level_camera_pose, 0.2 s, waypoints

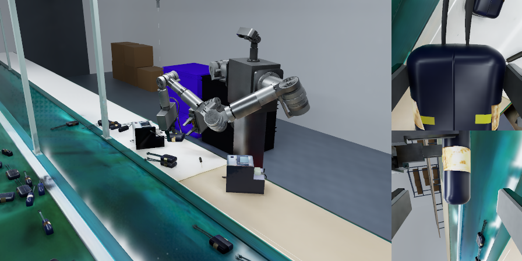R -48 628 1743, -57 30 -76, 23 95 19, 56. L -129 645 1695, 13 98 16, 31 -19 93, 61. Camera 876, 0 34 94, 100 0 0
R488657686443530424523595519056 L468661674513598516531481593061

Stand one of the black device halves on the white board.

R487658684443529423523595519046 L468661674513598516531481593048
